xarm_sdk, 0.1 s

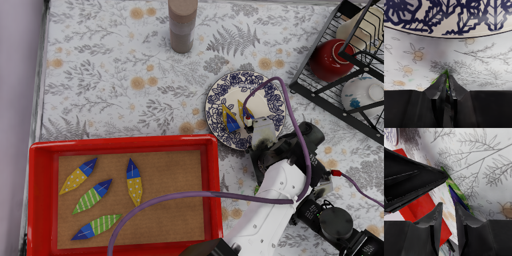R 217 -13 23, 53 57 -63, -43 -46 -77, 19. L 265 -5 15, -1 0 -100, 28 -96 0, 4. Camera 294 213 723, 13 -5 -99, 2 -100 5
right.set_servo_cartesian([217.3, -13.3, 23.2, -129.4, 0.2, -43.0])
right.set_gripper_position(175)
left.set_servo_cartesian([265.5, -5.1, 15.2, -179.9, 0.3, 16.2])
left.set_gripper_position(40)

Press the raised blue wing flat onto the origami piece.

right.set_servo_cartesian([207.1, -28.3, 8.2, -136.0, -0.6, -42.3])
right.set_gripper_position(170)
left.set_servo_cartesian([251.6, 22.0, 52.8, -175.4, 1.6, 14.4])
left.set_gripper_position(412)
